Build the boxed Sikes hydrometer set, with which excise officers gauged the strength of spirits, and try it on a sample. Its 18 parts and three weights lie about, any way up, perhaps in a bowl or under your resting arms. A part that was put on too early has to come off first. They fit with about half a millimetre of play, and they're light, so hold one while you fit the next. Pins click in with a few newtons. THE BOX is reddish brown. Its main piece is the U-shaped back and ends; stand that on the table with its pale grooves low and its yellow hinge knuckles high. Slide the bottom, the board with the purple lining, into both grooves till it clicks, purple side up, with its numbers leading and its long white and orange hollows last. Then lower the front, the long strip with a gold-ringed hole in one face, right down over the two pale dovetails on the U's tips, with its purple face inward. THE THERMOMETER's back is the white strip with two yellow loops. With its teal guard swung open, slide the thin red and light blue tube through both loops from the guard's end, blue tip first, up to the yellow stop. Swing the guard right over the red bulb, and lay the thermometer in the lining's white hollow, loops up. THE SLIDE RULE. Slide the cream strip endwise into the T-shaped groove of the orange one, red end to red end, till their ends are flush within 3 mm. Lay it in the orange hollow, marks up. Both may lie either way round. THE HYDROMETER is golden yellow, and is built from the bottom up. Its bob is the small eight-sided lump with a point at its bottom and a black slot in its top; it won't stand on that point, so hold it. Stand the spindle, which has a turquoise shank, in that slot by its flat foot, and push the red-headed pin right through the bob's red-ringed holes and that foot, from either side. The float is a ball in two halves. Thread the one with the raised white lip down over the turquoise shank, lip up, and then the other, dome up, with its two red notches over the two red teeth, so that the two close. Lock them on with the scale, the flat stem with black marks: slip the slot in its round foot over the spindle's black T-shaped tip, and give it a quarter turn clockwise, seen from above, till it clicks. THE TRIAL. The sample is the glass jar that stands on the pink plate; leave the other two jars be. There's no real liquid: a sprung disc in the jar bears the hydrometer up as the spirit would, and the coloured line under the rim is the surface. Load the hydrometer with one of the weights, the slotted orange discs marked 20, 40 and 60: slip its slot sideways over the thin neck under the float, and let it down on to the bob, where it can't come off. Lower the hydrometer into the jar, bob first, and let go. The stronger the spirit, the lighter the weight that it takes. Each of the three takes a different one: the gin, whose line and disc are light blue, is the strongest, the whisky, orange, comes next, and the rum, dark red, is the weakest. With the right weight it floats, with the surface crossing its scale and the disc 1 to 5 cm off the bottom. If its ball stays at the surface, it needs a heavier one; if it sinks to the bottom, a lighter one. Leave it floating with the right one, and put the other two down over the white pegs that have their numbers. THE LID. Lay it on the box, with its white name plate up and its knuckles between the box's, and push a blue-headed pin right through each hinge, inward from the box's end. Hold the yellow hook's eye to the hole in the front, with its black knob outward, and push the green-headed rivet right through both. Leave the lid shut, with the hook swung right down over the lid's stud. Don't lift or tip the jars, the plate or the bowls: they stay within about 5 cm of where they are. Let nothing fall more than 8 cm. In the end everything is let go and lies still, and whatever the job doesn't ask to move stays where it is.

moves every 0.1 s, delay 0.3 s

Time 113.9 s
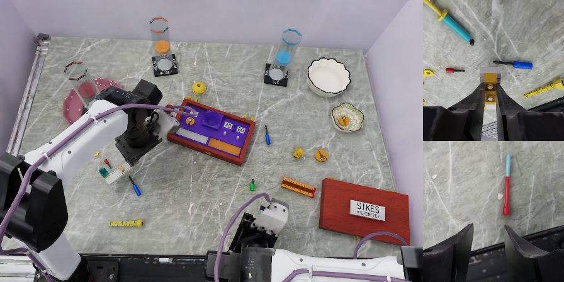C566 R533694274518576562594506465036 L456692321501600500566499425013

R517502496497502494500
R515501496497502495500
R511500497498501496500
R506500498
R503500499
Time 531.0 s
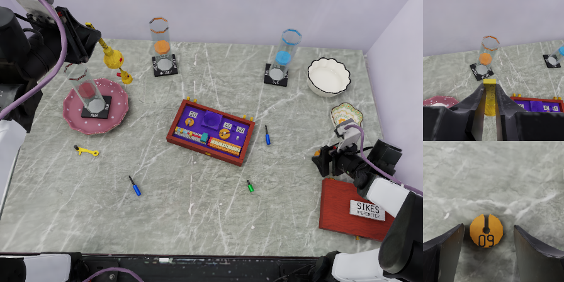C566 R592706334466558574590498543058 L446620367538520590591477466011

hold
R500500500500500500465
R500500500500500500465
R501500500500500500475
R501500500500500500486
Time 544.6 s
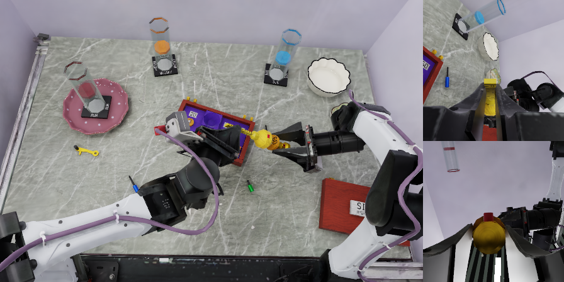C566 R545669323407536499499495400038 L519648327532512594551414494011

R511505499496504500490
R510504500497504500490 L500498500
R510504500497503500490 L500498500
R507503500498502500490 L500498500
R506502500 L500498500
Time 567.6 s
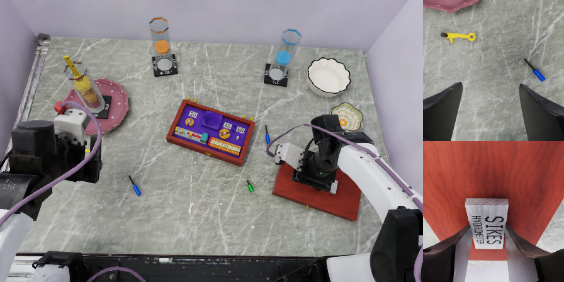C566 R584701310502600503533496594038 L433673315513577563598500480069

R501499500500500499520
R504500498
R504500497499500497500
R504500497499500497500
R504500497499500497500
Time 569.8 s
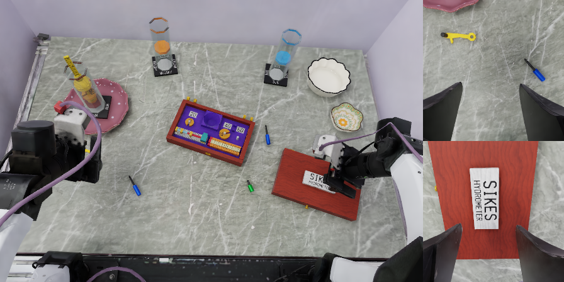C566 R587688309460590520534495594063 L433673315513577563598500480069

R493497501501499506500
R496498501500500504500
R498499500
hold
hold
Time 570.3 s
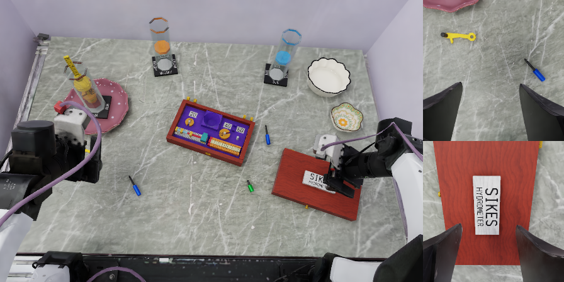C566 R585687309455587520533495594063 L433673315513577563598500480069

hold
hold
R499507500500500499494
R497514500500499499494
R496522500500499499495
R496527499
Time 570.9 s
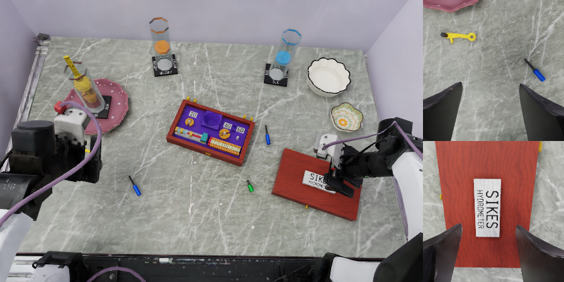C566 R585687309454586520533496594062 L433673315513577563598500480069

R497524500
R497521502
R497519503
R497519501
R497518500
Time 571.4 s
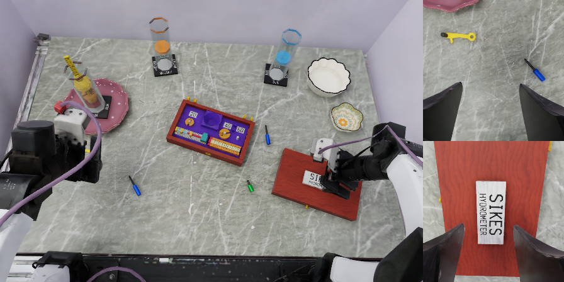C566 R584692309454586519533497594058 L433673315513577563598500480069

R497517500
R497516500
R496516499
R497515499
R497513498
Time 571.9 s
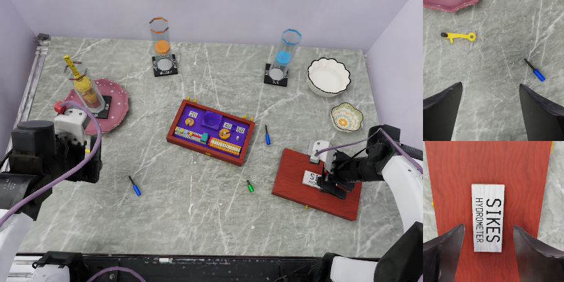C566 R584696310454586520532496595058 L433673315513577563598500480069

R497510498
R497509498
R497508497
R498508497
R498507497
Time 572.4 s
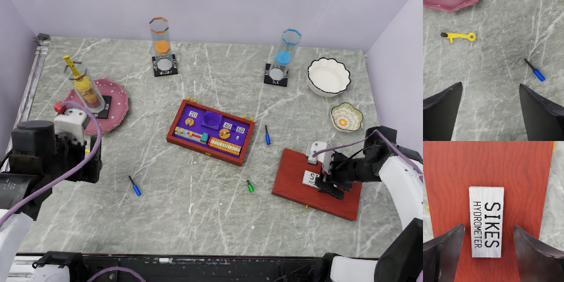C566 R584698310454586520532495595058 L433673315513577563598500480069

R500505499
R501502500
hold
hold
hold
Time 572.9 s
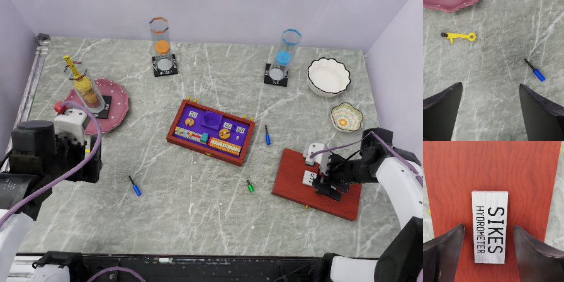C566 R583700310454586519533496594058 L433673315513577563598500480069

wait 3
R501500499500500500465
R500500499500500500465
R500500499500500500475
R500500499500500500486
R500500499500500500486
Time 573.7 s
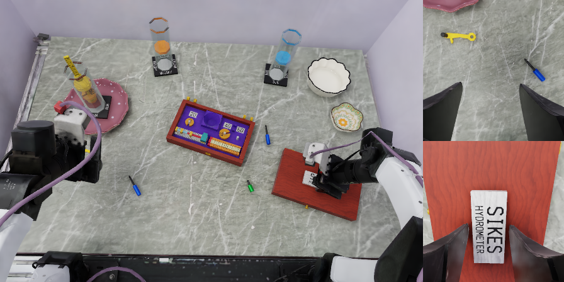C566 R583700310454587519533496594038 L433673315513577563598500480069

R500500499500500500486
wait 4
R500492499 L505503507501502500506
R500483499 L510506513502504499506
R500464500 L520514533504508498500
R500446501 L529520550508511498500
R486439512 L540528566510515497500
R470442518 L545530573513516496500
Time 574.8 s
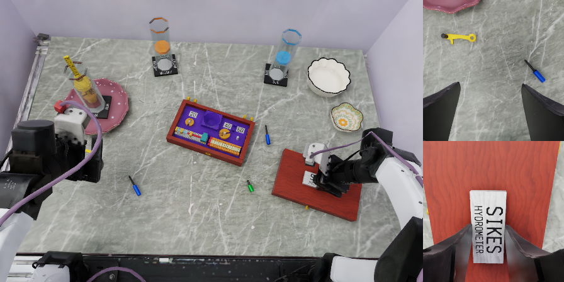C566 R583699308454587518533498594038 L433673317513576564598500479074

R444462523 L544527573515516495500
R430476528497502502490 L542520572517516495500
R424485537498505502490 L536510560517514496500
R424488547499508502490 L531500550516512497500
R424488555503510502490 L524489538515510497500
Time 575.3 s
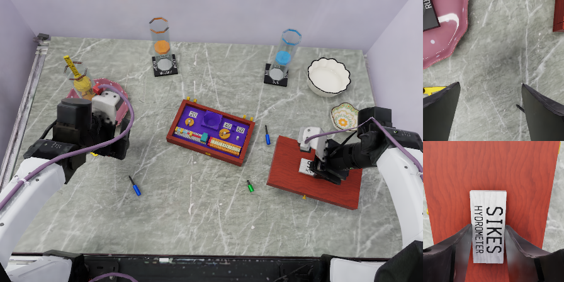C566 R570683314454587516527497596038 L447689339526574562594497465074

R423484558505510503490 L519485529513508498500
R420483558506509503490 L514488518510506499500
R419482557506508504490 L512492510507506499500
R418483556506507504490 L511494506505505500500
R418484554505507504490 L510496504504505500500
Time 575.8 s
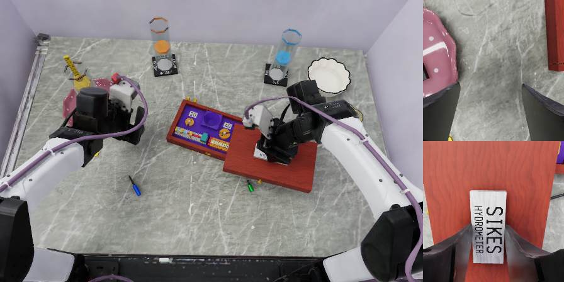C566 R541684328455589510528503596038 L453691351532566567591498458074

R429487547505506504490 L509497504504504500500
R440491538503506503490 L509497504504504500500
R465500522502505502490 L508497503503504500500
R481507514502504501490 L505499502502503500500
R493506508502503502490 L502501500
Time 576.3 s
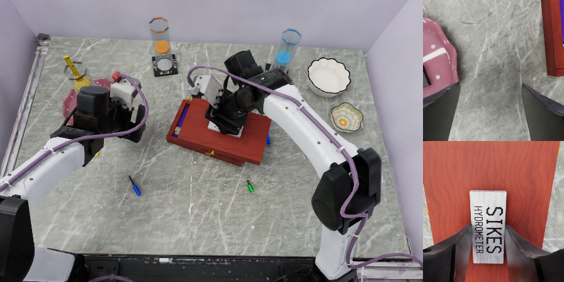C566 R512684346454588514530501595038 L455690352534564569590499456074

R494504509504503502490
R493500510505502503490
R492496512505501504490 L500502498
R491492512506501504490 L500503498
R491492512506501504490 L499502498
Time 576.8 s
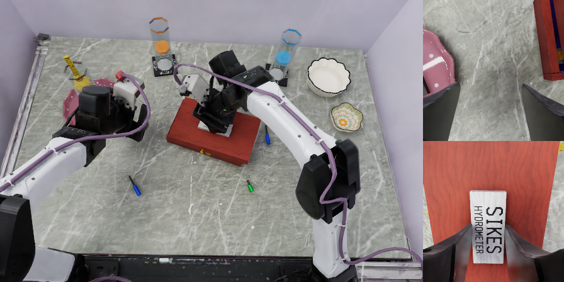C566 R510689347457589512533503594038 L456689353536562569589500454074

R491492512506501504490 L499502498
R491492512506501504490 L499502498
R492492511505501504490 L499502498
R494493509504501503490 L499502498
R496494505503500502490 L499502498
R498495503 L499502498
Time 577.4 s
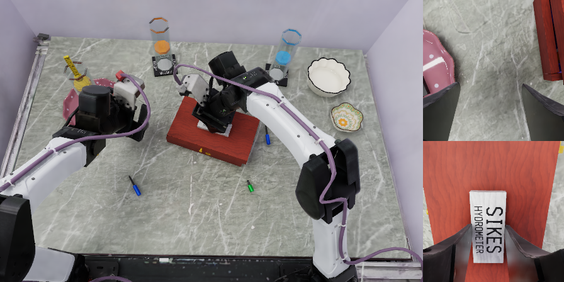C566 R508689349455588515533501594038 L456689353536562569589500454075

R499496500 L499502498
R500496499 L499502498
R500496499 L500502498
R500496499 L499502498
R500497499 L499502498
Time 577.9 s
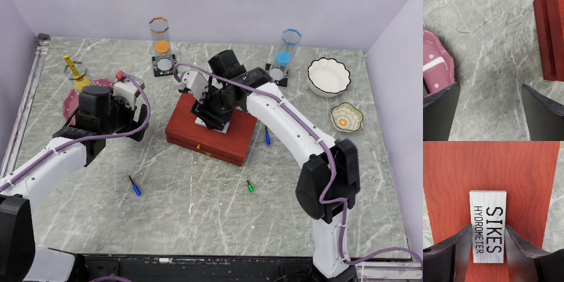C566 R507688350454587517534500594038 L456689353536562569589500454075

R500497499 L500502498
R500497499
R500497499
R500497499
R500497499
R500497500
R500497500
R500497499
R500497500
R500497500
R500497500
R500497501
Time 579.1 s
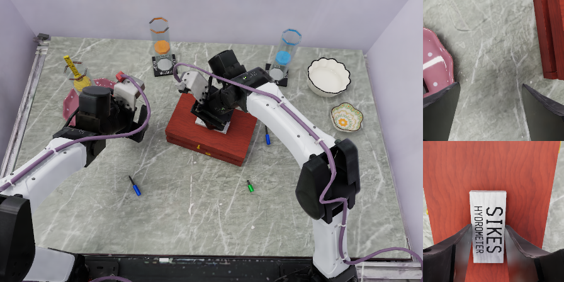C566 R508688350454587517534500594038 L456690353536563569589500454075

R500498500
R500498500
hold
hold
hold
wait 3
